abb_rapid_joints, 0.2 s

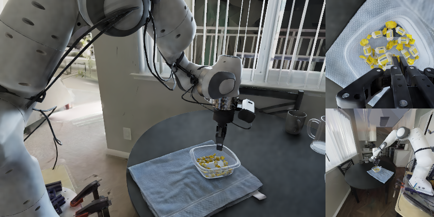R joints -14 35 12 -104 -12 136 -119, 645 -44 116, -1 -3 -100, -82 -57 3, 4. Camera 62 -502 602, 51 75 -42, 82 -57 0
MoveAbsJ [-14.4,34.5,12.1,-103.8,-11.9,135.8,-119.3], vmax, fine, tool0;
g_MoveTo 4.4;

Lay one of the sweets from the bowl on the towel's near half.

MoveAbsJ [-15.1,25.6,13.7,-116.2,-9.1,139.5,-115.9], vmax, fine, tool0;
g_MoveTo 0.0;
